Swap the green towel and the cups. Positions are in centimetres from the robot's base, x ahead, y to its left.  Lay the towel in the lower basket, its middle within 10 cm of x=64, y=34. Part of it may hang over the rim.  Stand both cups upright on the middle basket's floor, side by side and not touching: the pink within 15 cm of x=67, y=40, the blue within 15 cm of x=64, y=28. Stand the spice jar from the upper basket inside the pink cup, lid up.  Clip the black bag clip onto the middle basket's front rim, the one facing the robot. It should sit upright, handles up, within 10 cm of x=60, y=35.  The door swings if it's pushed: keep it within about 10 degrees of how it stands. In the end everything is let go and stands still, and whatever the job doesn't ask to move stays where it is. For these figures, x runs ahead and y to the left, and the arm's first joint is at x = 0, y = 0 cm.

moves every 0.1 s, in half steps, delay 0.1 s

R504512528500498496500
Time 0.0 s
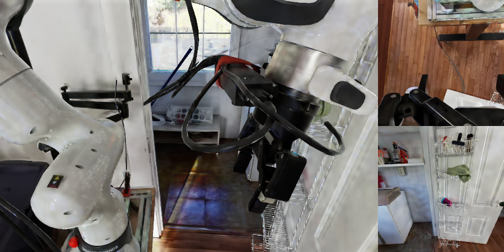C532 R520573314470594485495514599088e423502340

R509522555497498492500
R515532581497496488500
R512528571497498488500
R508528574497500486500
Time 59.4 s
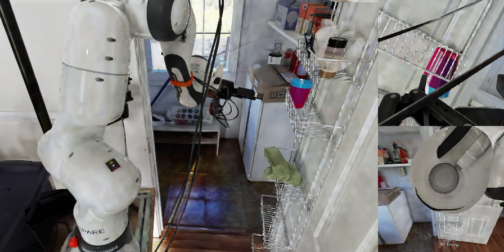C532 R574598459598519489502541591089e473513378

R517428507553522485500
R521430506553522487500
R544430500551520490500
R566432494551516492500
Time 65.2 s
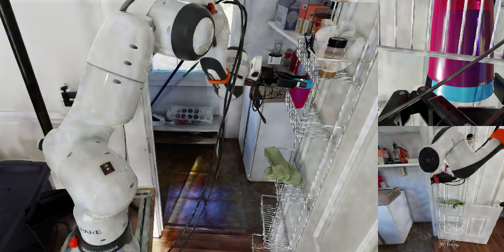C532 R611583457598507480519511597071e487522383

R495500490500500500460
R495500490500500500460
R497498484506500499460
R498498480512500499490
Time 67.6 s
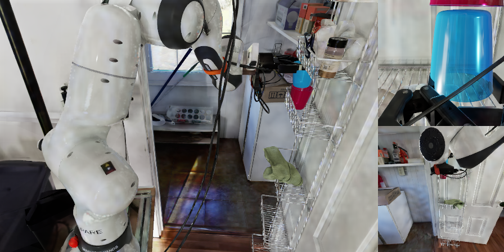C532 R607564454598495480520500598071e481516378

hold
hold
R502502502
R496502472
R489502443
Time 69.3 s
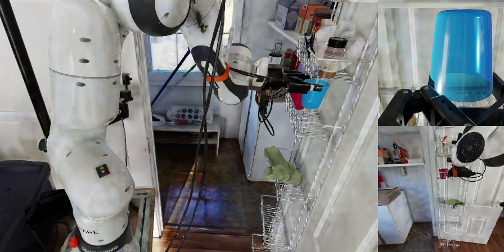C532 R608574426598505479521499598071e476508365

R533554489505496516490
R528554496505498512490
R526554502505498510490
R523542506505498508490
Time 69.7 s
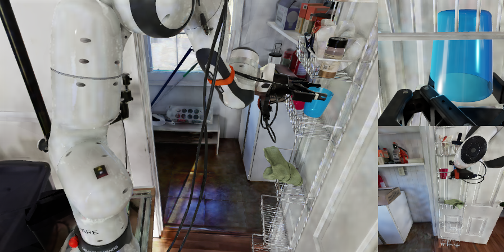C532 R610580423597509479521498598071e478508365

R523536508503496506490
R523530508503496506490
R525528508502496504490
R525530508
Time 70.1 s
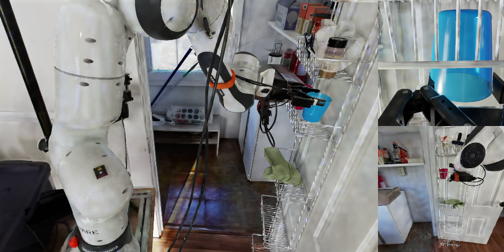C532 R611584423597510479521498598071e479509366

R525530508
R525528508
R525520508
R523514508
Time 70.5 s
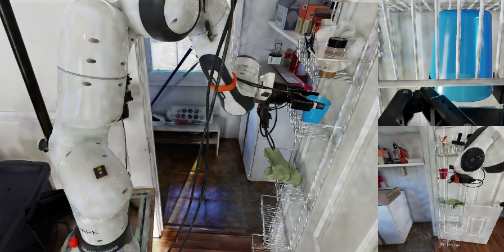C532 R611587423597510480520498598071e480510366

R523510508502498504518
R523508506502498504518
R523508506502498504518
R521508506502498504512
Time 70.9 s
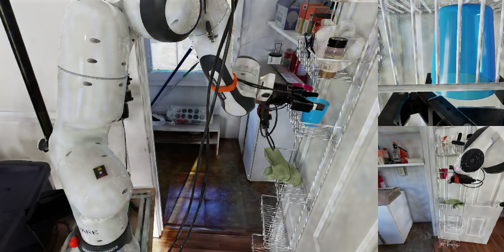C532 R612587423597511480520498598085e481510367

R514508505
R508506503
R502504502
hold
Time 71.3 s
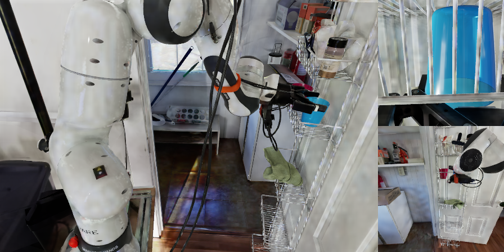C532 R614588423597512481520497598089e482511367

hold
R496498498
R496498498
R496498498
R496498498
R496498498
R496498498
R496498498
R496498498
R496498498
R496498498
R496498498
R498498498
R498498498
R498498498
R494496495
R489494493
R464490499
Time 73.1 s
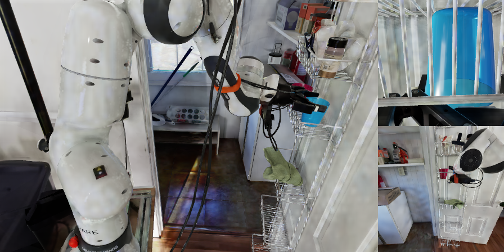C532 R613588423597512481520497598089e481510367

R440484505
R417480511
R401474511
R418478503
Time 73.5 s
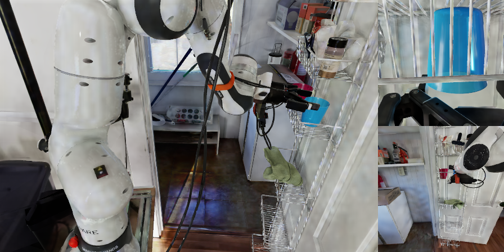C532 R605586426598513484517497599089e477508365

R417474495498506502500
R417474489498508504500
R409470488497508506500
R425472488496508504500
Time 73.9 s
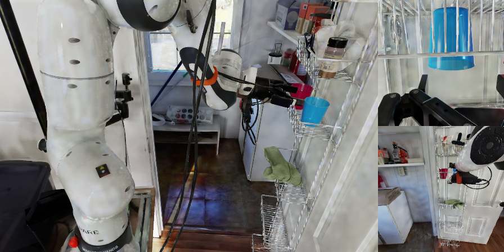C532 R593584427597516484517497598089e470504361

R421468489496506504500
R419466487495506506500
R411464488495506506500
R429470488494506504500
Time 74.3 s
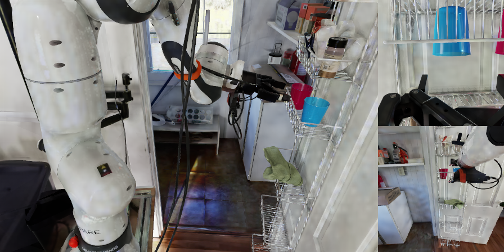C532 R582580428597519484517498599089e462501357

R430448482497506506477
R430428474497508508477
R443392465497506512481
R452366460499504514490
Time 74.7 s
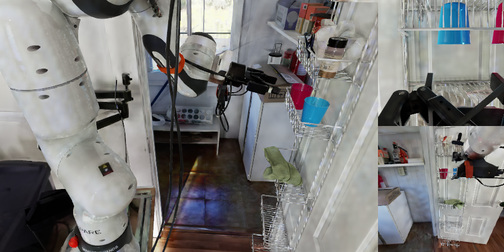C532 R573571427596522482518499598067e453499349

R466348455499502516500
R478346452502502518500
R492350453502500518500
R506354457502500518500
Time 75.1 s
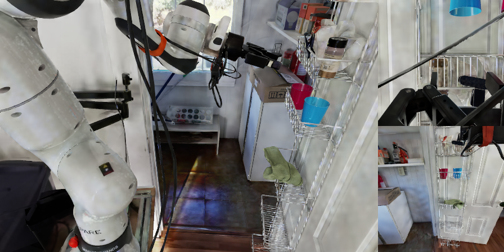C532 R568548420594528481520500598066e442499338

R543372466501500514500
R578390473501500512500
R573434488501500510500
R558472499499502508500
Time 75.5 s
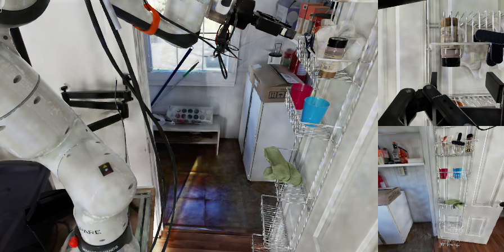C532 R573528413593532482519499598066e437499332

R535500511499502508500
R522510518499500506500
R517510517499500506500
R517506515499500506500
